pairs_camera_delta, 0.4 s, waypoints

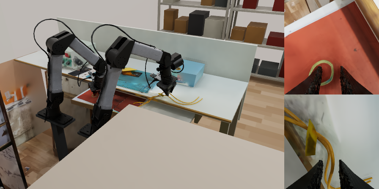R 146 -10 1318, 17 68 71, 71 -59 39, 26. L -280 -9 1467, -27 55 79, 86 -24 46, 29. Camera 724, 0 -87 -49

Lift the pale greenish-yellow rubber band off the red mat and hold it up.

R: position x=+2 y=+0 z=+1 rotation rx=+0.1 ry=+0.5 rz=-0.1 grip=-1 | L: position x=+0 y=+2 z=+0 rotation rx=+0.0 ry=+0.2 rz=-0.6 grip=-1
